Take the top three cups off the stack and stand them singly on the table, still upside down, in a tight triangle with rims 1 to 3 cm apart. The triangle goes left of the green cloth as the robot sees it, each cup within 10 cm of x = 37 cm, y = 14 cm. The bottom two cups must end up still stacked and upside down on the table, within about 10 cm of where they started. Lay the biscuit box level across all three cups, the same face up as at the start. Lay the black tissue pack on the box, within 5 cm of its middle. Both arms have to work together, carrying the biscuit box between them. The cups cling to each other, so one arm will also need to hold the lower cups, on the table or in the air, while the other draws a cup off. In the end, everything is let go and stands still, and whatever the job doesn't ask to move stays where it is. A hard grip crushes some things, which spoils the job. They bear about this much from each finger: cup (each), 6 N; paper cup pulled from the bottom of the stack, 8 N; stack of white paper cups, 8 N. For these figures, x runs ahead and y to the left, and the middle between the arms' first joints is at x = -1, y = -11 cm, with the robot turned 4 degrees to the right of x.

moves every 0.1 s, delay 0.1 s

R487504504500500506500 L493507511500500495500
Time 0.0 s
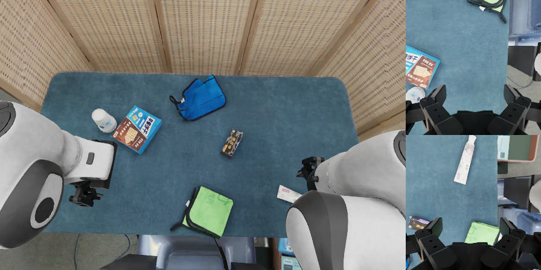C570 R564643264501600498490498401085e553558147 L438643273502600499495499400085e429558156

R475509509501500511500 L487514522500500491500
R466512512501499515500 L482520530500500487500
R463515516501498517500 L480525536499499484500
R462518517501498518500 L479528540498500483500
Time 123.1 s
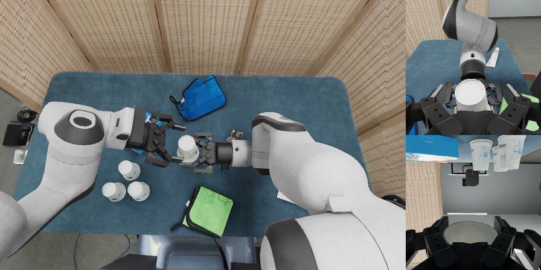C570 R484675300400500500500500400069e546573237 L490651299588548498498500400085e431551203

L517516506500498503500
L515514505500498503500
L513512505501498503500
L511510505501499502500
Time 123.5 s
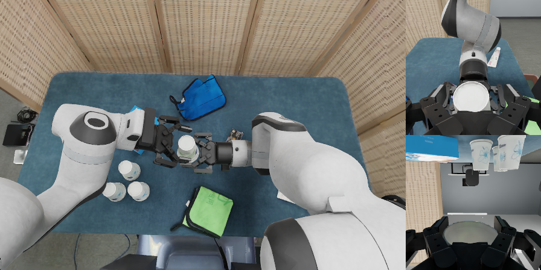C570 R484675300400500500500500400069e546573237 L495655299588548498499499400085e433552206

L510510505502499502500
L510510505502499502500
L510511505502499503500
L508509504501499503500
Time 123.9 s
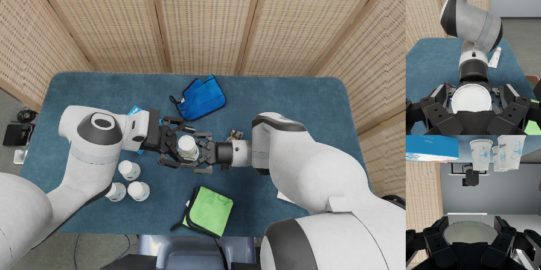C570 R484675300400500500500500400069e546573237 L497657299588548498499499400085e434552207

L506507504501499503500
L504505504502499502500
L502504504502499502500
L502504504502499502500
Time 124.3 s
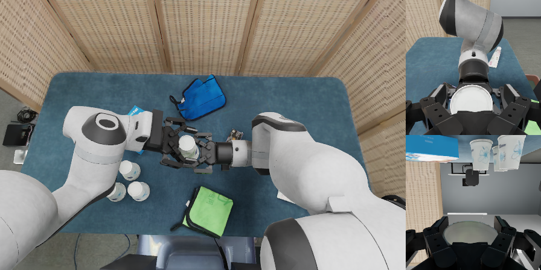C570 R484675300400500500500500400069e546573237 L498658299588548498498499400085e434552208

L502504504501499503500
L502503503
L502502502
hold
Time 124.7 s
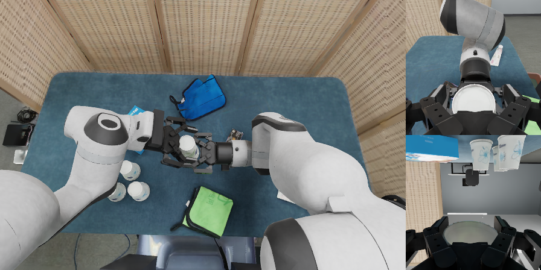C570 R484675300400500500500500400069e546573237 L499658300587550499499500400085e434552208

hold
hold
hold
L500499500500499500460
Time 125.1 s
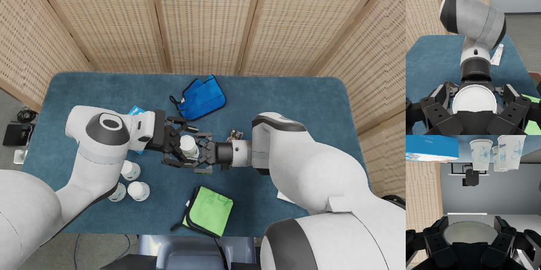C570 R484675300400500500500500400069e546573237 L499659300586550499499500400085e435552208

L500499500500499500460
L500499499500499500464
L500499499499500500474
L500500498499500500484
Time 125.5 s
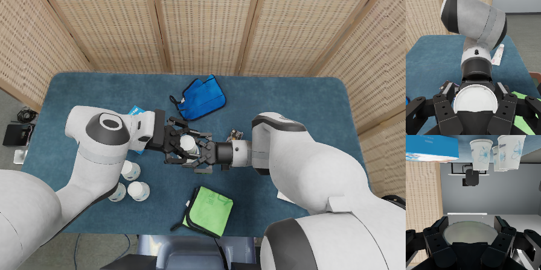C570 R484675300400500500500500400069e546573237 L499659301586550500500500400056e435552208

L500500498500500500494
hold
hold
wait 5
R499500499500500499516
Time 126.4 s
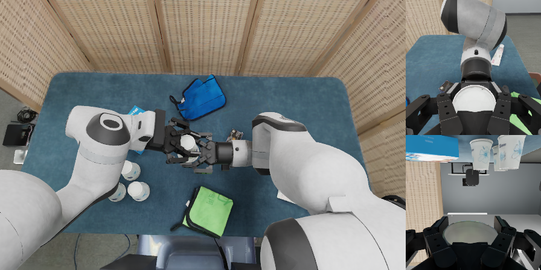C570 R484675300400500500500500400069e546573237 L499659301586550500500500400045e435552208

R499500499500500499516
R499501499500500499513
hold
hold
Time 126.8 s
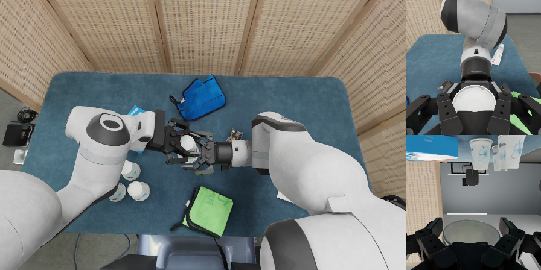C570 R484675300400500500500500400085e546573237 L499659301586551500500500400045e435552208

L500498500
hold
hold
hold
hold
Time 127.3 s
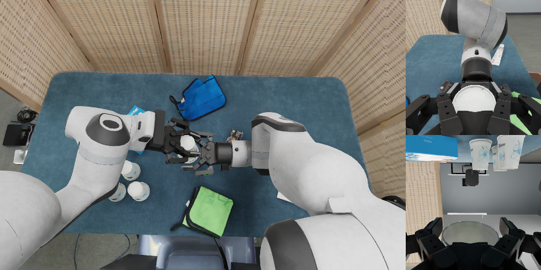C570 R484675300400500500500500400085e546573237 L499658301586550500500500400045e435552208

hold
L498495499
L497489498
L496484498
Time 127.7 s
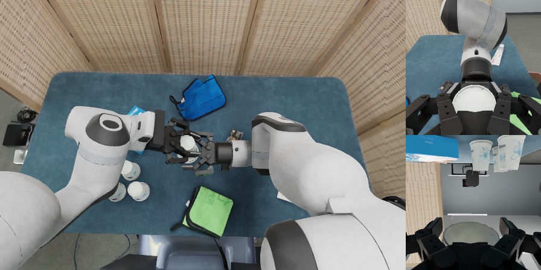C570 R484675300400500500500500400085e546573237 L499658300586550500500501400045e434552208

L494481497
L479485500
L465490504
L467495503497501500500
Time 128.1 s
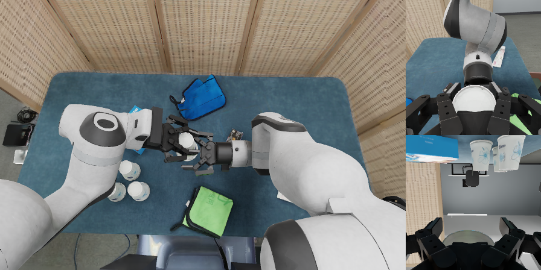C570 R484675300400501500500500400085e546573237 L497654301586550502500503400045e433551205

L462497505496501499500
L461498507496502499500
L456498510497502500500
L464498510497502500500
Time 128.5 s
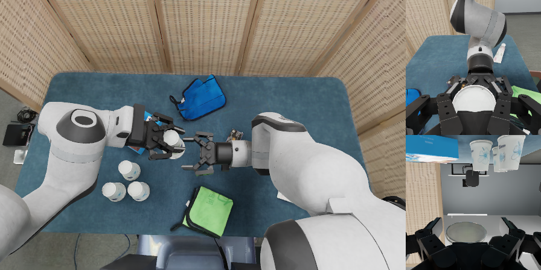C570 R484675300400501500500500400085e546573237 L486653303586550503502502400045e431551204

L463500512498503500500
L461501514497503500500
L456503516497504500500
L463504514497504500500
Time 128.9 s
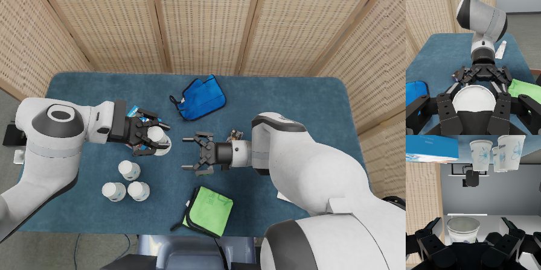C570 R484675300400501500500500400085e546573237 L475652305586550503503502400045e429551205

R496500504499502496500 L461504515498504500500
R491500507498504492500 L459505515498504500500
R487498509497505489500 L454504516498504500500
R487495508497505491500 L461504513497503500500
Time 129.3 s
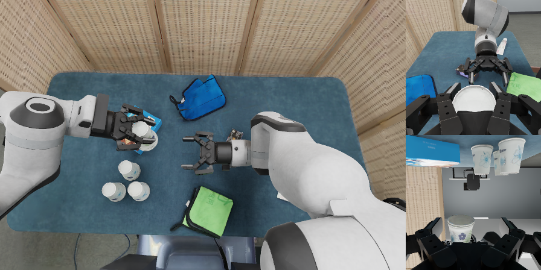C570 R484677301400506502498499400085e546572236 L464652309586550503503502400045e428552209

R485494508497506491500 L459505513497503500500
R486496509496507490500 L458505513497504500500
R486498510496508488500 L453505515497504500500
R488497508497507491500 L460505513497504500500
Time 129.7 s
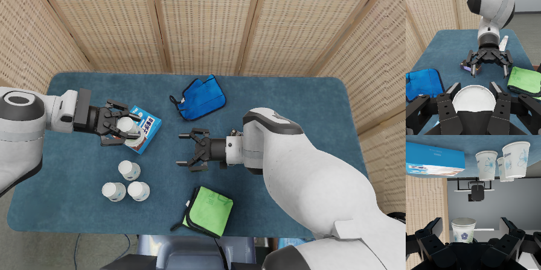C570 R480676304402517506493497400085e544568230 L453651312586550504503502400045e426554213

R487497508497507491500 L458507513497504500500
R487498508497507491500 L457508513497504500500
R486500510496508489500 L452508514497504500500
R488499508497506492500 L459508512497504500500
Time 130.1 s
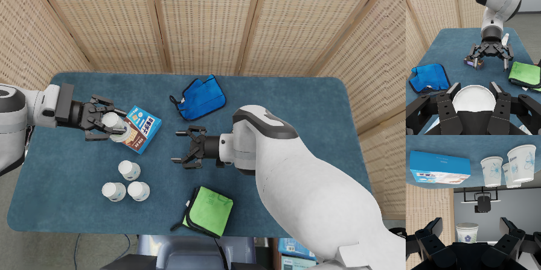C570 R477676306405528511487495401085e542565226 L442651316587550504503503400045e424556219

R487499508497506491465 L457510512497504500500
R487501509496507490465 L456513512497505500500
R485502512496508489469 L451515513497505501500
R486500510497506492479 L459514510496505501500
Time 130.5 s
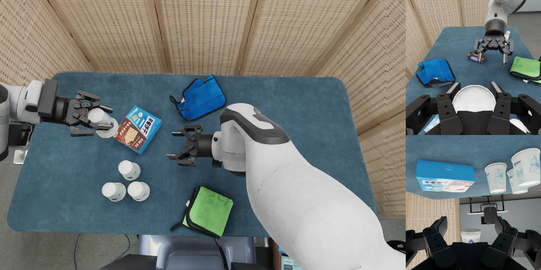C570 R474677308410540515481493402066e541562222 L431652320587550505504503400045e421559225

R484501511497506492489 L458518511496504501500
R484503513497506491500 L458521511496504500500
R484505515497507489500 L454524511496504500500
R485504512497506491500 L461521508496505500500
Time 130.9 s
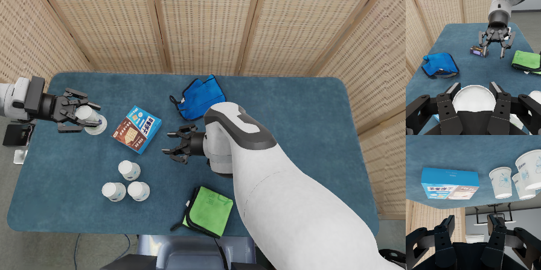C570 R472678310415550519474493404050e539562219 L420655323586550505504503400045e417563231

R484505511497505491500 L462527508496505500500
R484507511496505490500 L462531508497505500500
R484510513496506488500 L460536509497505500500
R486509511497504490500 L467531506496505500500
